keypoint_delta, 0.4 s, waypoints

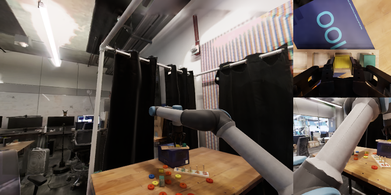R 240 236 981, 0 98 20, 100 -1 2, 29. Camera 392, 0 -14 99, 100 2 0

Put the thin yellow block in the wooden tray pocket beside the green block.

R500500500486499499516499499
